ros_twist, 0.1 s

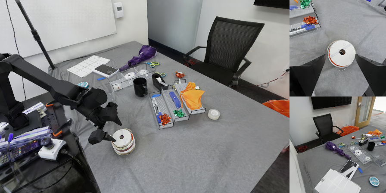R 357 -358 93, 41 -42 -81, -72 -70 0, 78. Camera 271 -740 606, 40 63 -66, 82 -58 -5

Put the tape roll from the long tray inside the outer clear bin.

twist: {linear: {x: 0.004, y: 0.019, z: 0.017}, angular: {x: 0.00, y: 0.00, z: 0.00}}
gripper: {position: 0.068}
